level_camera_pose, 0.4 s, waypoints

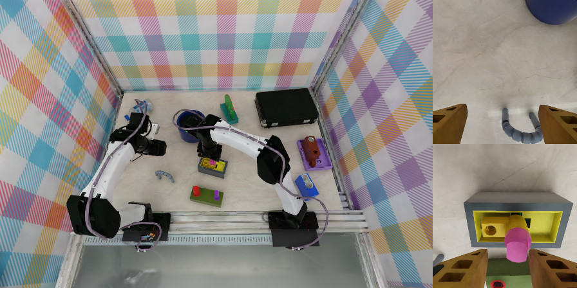R -38 851 422, -1 100 1, 96 1 -29, 35. L -276 799 440, 4 93 37, 99 0 -11, 64. Camera 967, -1 87 50, 100 1 0
R490713355499600501596501471035 L431700360504593537599500489064

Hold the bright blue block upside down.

R507707356511599489598487483036 L431700360504593536599500489064
